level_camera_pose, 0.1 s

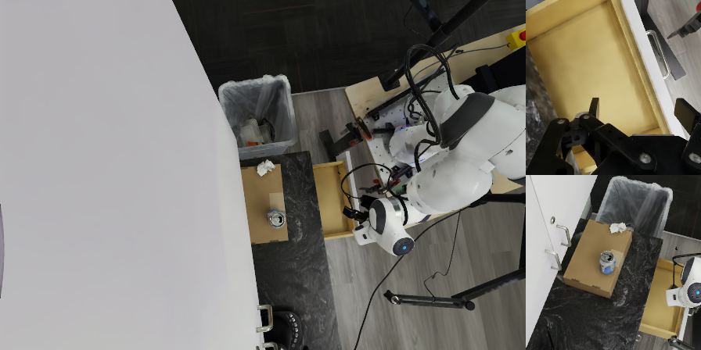R 397 1132 -59, -10 96 28, 96 17 -24, 88. Camera 1367, 0 100 8, 100 0 0
R599783235490596528596517476088

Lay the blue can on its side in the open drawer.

R588774237482597518586524455088
